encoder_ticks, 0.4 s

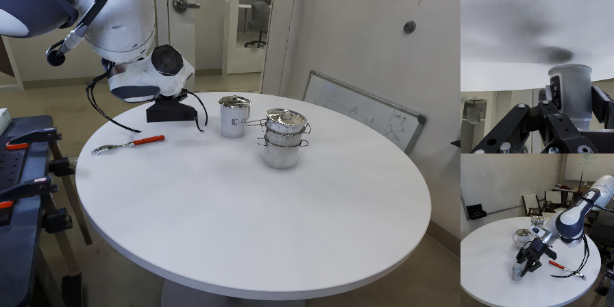R joints -48 78 53 -128 -21 182 -81, 515 295 46, 15 79 -59, -98 20 1, 42. Camera 311 -599 393, 39 76 -52, 90 -43 6
1507,2935,2646,592,1804,4117,1123,42

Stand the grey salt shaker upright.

1507,2957,2637,603,1795,4120,1109,2
